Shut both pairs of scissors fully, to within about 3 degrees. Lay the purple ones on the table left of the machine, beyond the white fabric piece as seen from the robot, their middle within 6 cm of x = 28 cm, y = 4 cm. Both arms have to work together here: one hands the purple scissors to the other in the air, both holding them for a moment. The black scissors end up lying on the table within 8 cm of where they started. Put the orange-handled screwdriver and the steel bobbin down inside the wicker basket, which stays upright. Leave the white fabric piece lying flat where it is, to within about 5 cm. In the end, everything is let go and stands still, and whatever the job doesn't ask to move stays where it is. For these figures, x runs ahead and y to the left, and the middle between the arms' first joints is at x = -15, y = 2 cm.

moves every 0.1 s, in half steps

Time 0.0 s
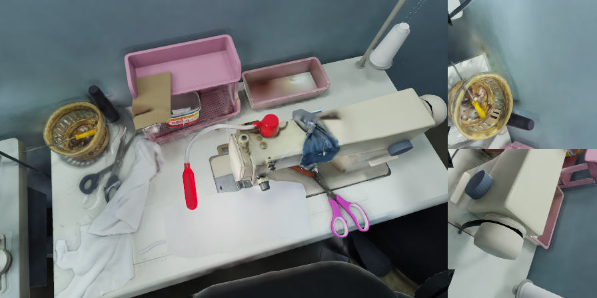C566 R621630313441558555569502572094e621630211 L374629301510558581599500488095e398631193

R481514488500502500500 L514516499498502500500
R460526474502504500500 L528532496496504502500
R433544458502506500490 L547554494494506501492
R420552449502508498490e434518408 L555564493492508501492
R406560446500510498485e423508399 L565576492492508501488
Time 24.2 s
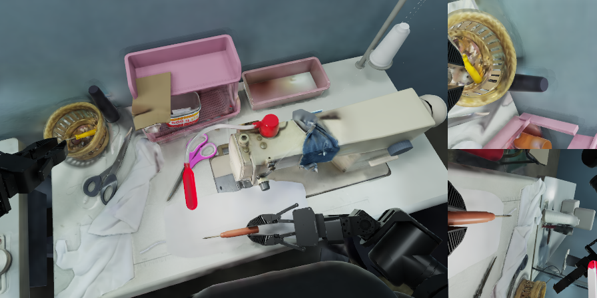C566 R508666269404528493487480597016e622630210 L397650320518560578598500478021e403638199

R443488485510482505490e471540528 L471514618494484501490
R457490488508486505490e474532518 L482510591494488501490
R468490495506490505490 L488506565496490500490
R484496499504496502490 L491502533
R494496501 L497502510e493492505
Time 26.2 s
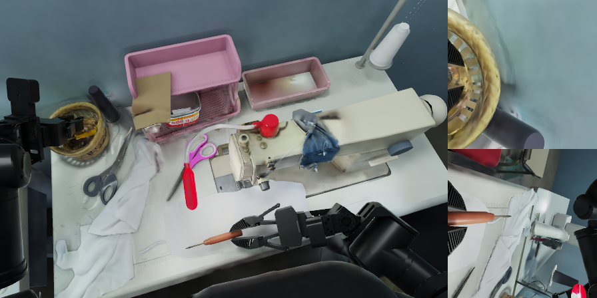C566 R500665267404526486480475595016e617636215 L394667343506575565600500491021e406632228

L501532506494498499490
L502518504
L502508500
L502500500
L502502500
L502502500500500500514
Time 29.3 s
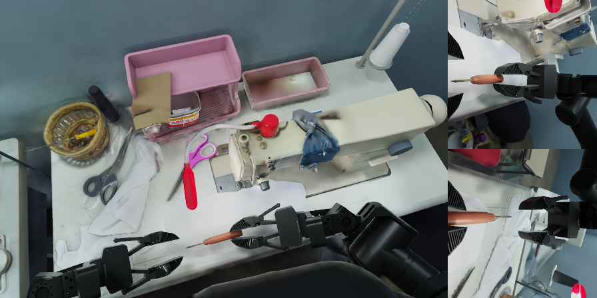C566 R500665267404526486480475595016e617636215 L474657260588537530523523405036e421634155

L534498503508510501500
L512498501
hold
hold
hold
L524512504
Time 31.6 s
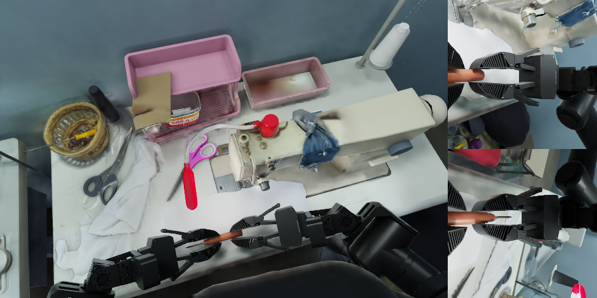C566 R500664267404526486479475595016e617636215 L493664265588537530522526406015e425641161

R500500500500500500523
R528498506500500500523 L472496494494496499490
R553496509500500498511 L441492491488490499490
R589498518493510493508 L403488483482482498490
R607494522487518491506 L381486479476478498490
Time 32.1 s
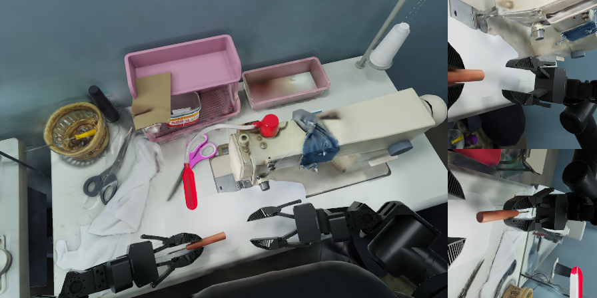C566 R512662270404526490484478596041e623628211 L480661262587537533530515406015e423636156

R620494523481526484507 L366486490476474500490
R624494523478534482505 L363480502480472502490
R617494520477534484506e503430416 L364476522484470505490
R607494520479530486500e491446425 L366472540486468505490
R579494515485522489505 L372468559489468507490
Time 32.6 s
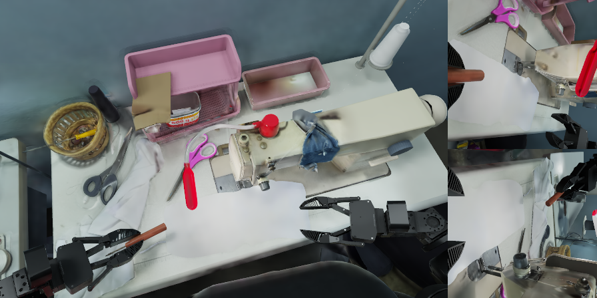C566 R540660277408537510509497600048e627612195 L448656266577544547553498415015e419631153

R557496511491516491500 L379464572493468511490
R530498503494508495500 L382464580495468512490
R510502499 L384462582495468512490
L388466588493470511490
L393468593495472512490
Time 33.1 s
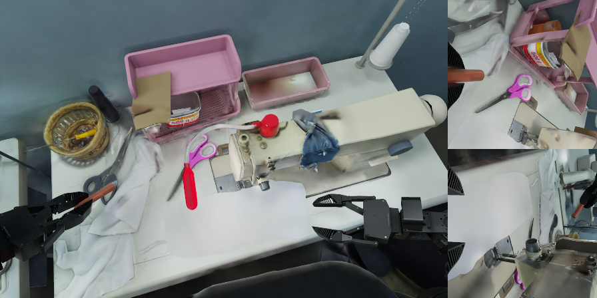C566 R546660278410541514515500599049e626608191 L422649283560553560572498431015e407631165

L401474600493474511490
L408480606493474509490
L419486615493478509490
L429494620491482507490
L440496615491484507490
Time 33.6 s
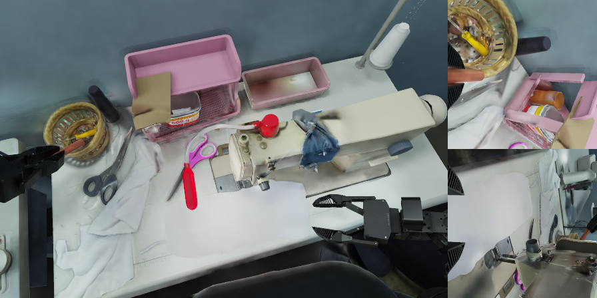C566 R546660278410541513515500599049e626608191 L400647313541562567586499448015e392623192

L444496609491484507490
L458494585493488507490
L468492563497492506490
L481494532
L491494511
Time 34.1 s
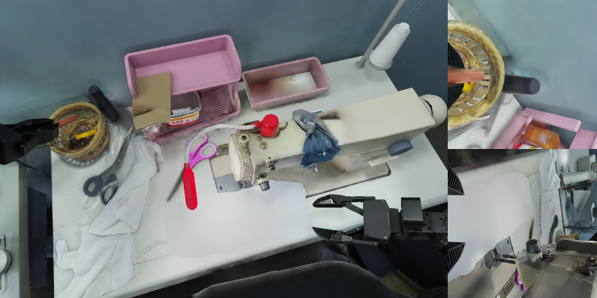C566 R546660278410541513515500599049e626608191 L393648328534567566589500455015e390620209

L494494503
L494496501
L496498502
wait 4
L503522506494500501490
L507544515490500503490
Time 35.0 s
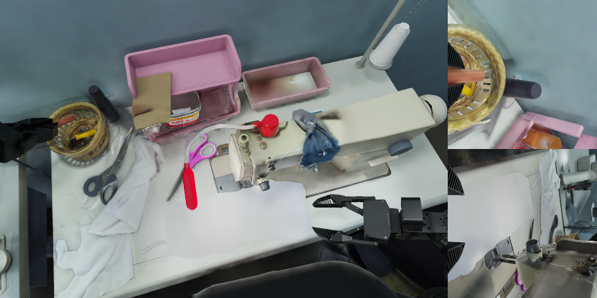C566 R546660278410541513515500599049e626608191 L392648329532568566589501455015e390619210

L515556517490500503490
L513556517490500505490
L509548513492500503490
L507536511
L503530508498500502490
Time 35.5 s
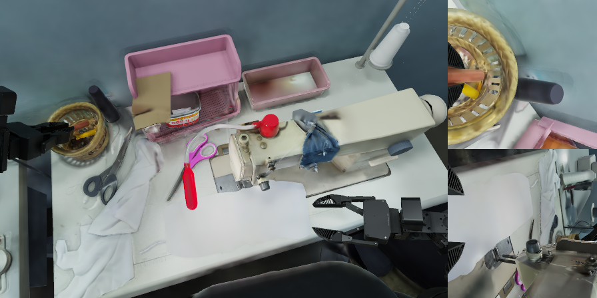C566 R546660278410541513515500599049e626608191 L394661333530574560590500455015e393622216

L503528506
L504516504
L502504502
hold
hold
L500502500500500500514
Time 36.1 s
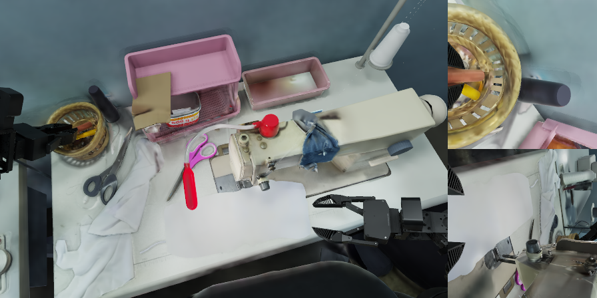C566 R546660278410541513515500599049e626608191 L395664333530574560589500455015e394622217

L500500500500500500513
L500500500500500500511
L500502500500500500505
L495476488
L488450477
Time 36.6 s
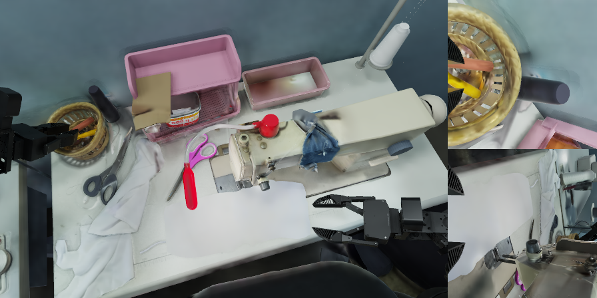C566 R546660278410541513515500599049e626608191 L394661332530574560589499455027e393622215

L486426457504500500500
L491420443506500499500
L501428420510500495506
L510438405517500491506
L509460417512500495506
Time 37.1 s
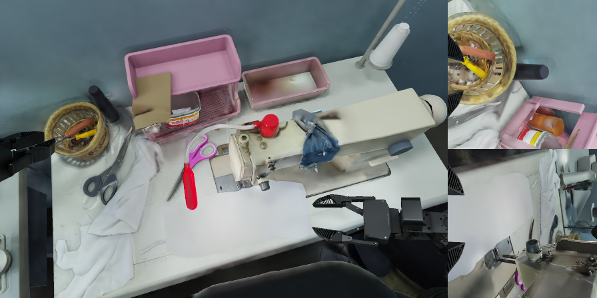C566 R546660278410541513515500599049e626608191 L394644317534567566589499455031e389619199

L505474438508500497500
L505486468
L503498488
L504500496
L504500498
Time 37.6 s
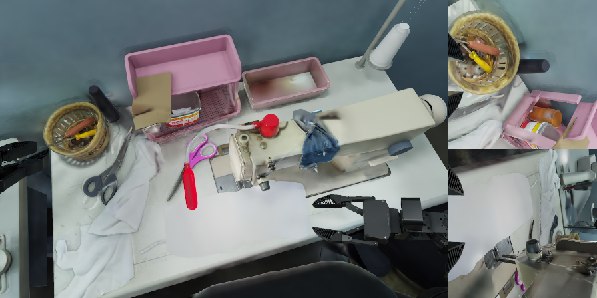C566 R546660278410541513515500599049e626608191 L395641309534565568590500456033e390620191

hold
hold
hold
hold
hold
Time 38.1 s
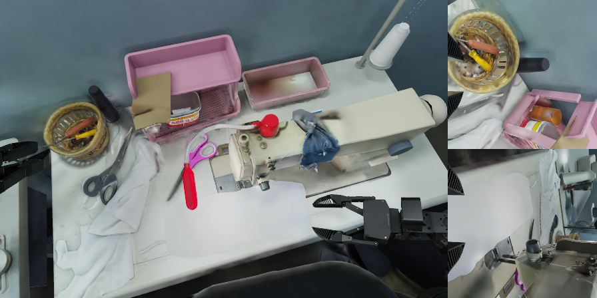C566 R546660278410541513515500599049e626608191 L395641309534565568589500455033e390620191

hold
hold
hold
hold
hold
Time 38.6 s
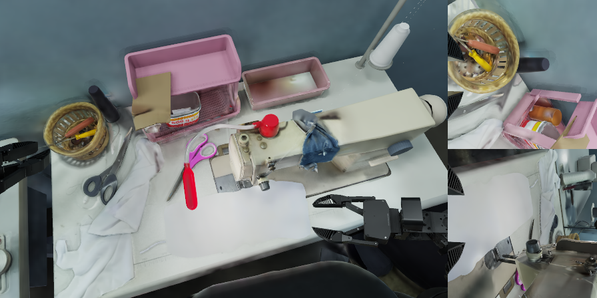C566 R546660278410541513515500599049e626608191 L395641309534564568589500455033e390620191

hold
hold
hold
hold
hold
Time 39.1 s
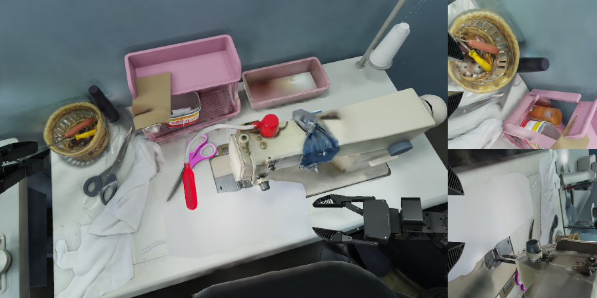C566 R546660278410541513515500599049e626608191 L395641309534564568589500455033e390620191

done
